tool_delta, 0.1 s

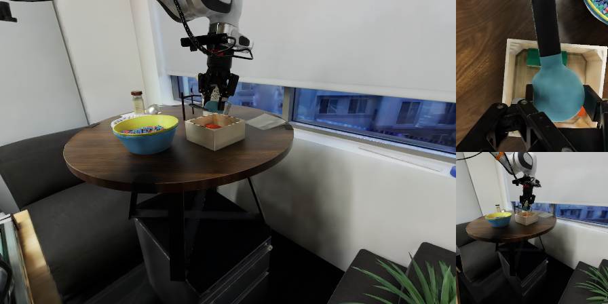R -46 157 663, -16 95 -26, -77 4 64, 56. Camera 262, -1 42 91, 100 2 0

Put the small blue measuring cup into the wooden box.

R492501518501500500461
